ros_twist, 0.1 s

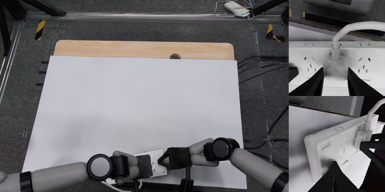R 287 -10 33, -11 75 -65, -13 64 76, 0. L 257 62 50, 2 -6 -100, -18 98 -7, 33. Camera 197 -9 894, 36 7 -93, 5 -100 -6

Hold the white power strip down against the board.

right_twist: {linear: {x: 0.004, y: -0.001, z: -0.001}, angular: {x: 0.00, y: -0.05, z: -0.05}}
right_gripper: {position: 0.000}
left_twist: {linear: {x: -0.009, y: 0.009, z: -0.023}, angular: {x: -0.02, y: -0.01, z: -0.03}}
left_gripper: {position: 0.000}
